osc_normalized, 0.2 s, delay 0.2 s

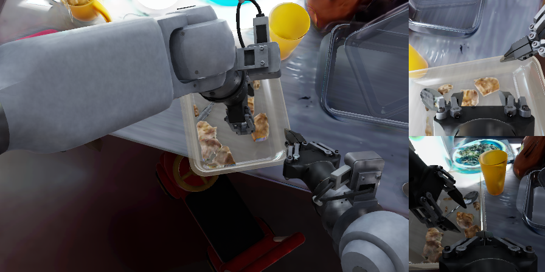R 570 -88 81, 60 40 -70, 42 -90 -16, 2. L 594 -19 65, 10 -32 -94, -96 -29 0, 65. Camera 359 -2 811, 22 7 -97, 28 -96 0

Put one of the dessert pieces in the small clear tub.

[0.000, 0.000, 0.000, 0.000, 0.000, 0.000, 1.00, -0.010, -0.023, -0.012, 0.037, 0.010, -0.094, -0.43]
